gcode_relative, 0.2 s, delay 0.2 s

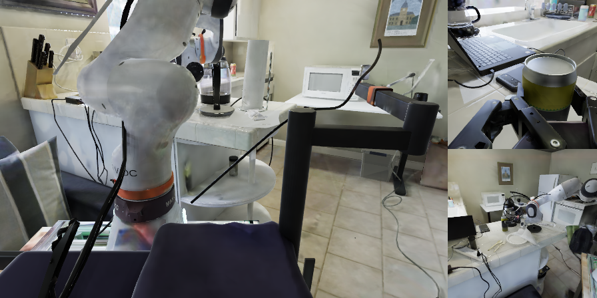R 822 43 107, 94 27 -19, 27 -96 -1, 56. Camera -473 -164 239, 94 1 -35, 1 -100 0

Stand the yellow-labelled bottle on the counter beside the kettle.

G91 G1 X0.7 Y-0.2 Z-5.9 A0.0 B0.0 C0.0 S15.3
